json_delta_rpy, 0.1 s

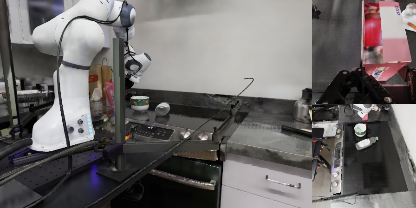R 668 383 102, -1 71 -71, 100 1 0, 62. Camera -444 -625 295, 83 52 -19, 53 -85 0

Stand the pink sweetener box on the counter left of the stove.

{"arm": {"position": {"x": 0.1, "y": 0.4, "z": -0.5}, "grip": 0.24}}
